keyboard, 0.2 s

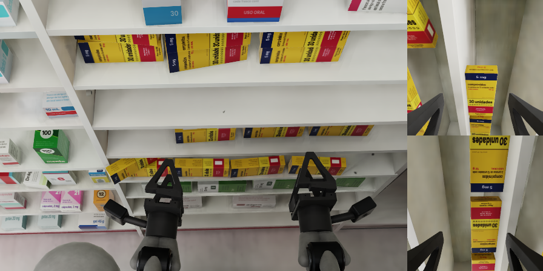R 196 901 329, -2 10 99, 0 99 -10, 67. L -67 927 325, 9 9 99, 1 -100 9, 67. Camera 810, 0 92 40, 100 0 0

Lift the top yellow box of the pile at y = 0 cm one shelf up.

L> a9 f8 s3 q2
